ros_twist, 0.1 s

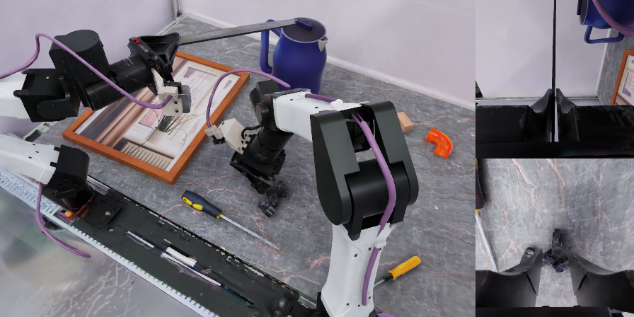R 232 -39 34, -7 31 -95, 99 13 -3, 39. L 253 169 318, 93 -38 1, 1 0 -100, 6. Camera -205 -227 716, 54 31 -78, 50 -87 0

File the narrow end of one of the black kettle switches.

right_twist: {linear: {x: -0.002, y: 0.000, z: -0.029}, angular: {x: 0.00, y: 0.00, z: 0.00}}
right_gripper: {position: 0.038}
left_twist: {linear: {x: 0.000, y: 0.000, z: 0.000}, angular: {x: 0.00, y: 0.00, z: 0.00}}
left_gripper: {position: 0.000}
